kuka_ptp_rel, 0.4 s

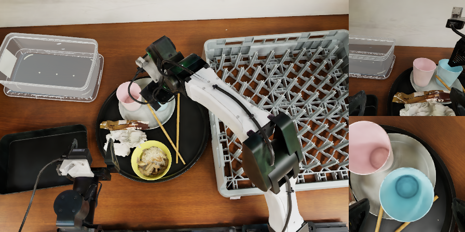R joints 35 124 107 -49 -4 -9, 421 62 127, 30 30 -91, 70 -71 0, 93. L joints -1 1 0 -5 0 -6, 243 236 177, 99 -5 -12, -4 -100 9, 93. Camera 32 28 894, 36 -1 -93, -4 -100 -1

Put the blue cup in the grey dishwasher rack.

R: PTP_REL {A1 0.75, A2 0.44, A3 -3.79, A4 3.92, A5 0.32, A6 -0.01}
